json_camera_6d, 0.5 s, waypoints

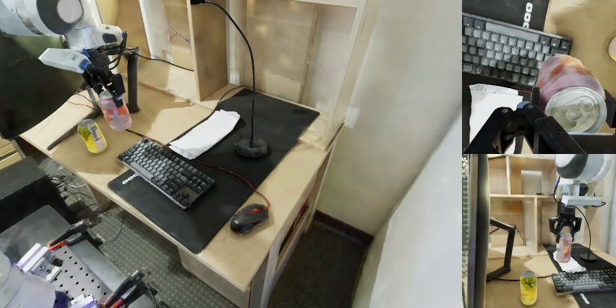R -359 -156 775, 4 74 67, -88 -29 37, 64. Camera 624, -1 -76 -65
{"arm": {"position": [-0.359, -0.156, 0.775], "rotation": [-0.474, 0.604, -0.641, -0.880, -0.294, 0.374], "gripper": 0.064}}

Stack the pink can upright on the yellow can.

{"arm": {"position": [-0.438, -0.182, 0.799], "rotation": [-0.433, 0.590, -0.682, -0.901, -0.274, 0.335], "gripper": 0.064}}
